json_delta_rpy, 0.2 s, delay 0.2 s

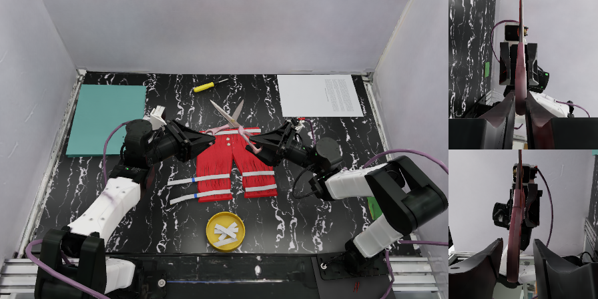R 290 -44 221, 52 85 12, -7 18 -98, 35. L 298 74 241, 52 -84 -17, 10 -14 98, 9. Camera -171 92 945, 52 -7 -85, -10 -100 2

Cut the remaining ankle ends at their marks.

{"right": {"position": {"x": 0.6, "y": 0.1, "z": -0.1}, "rotation": {"roll": 0.0, "pitch": 0.0, "yaw": 0.2}, "grip": 0.37}, "left": {"grip": 0.00}}
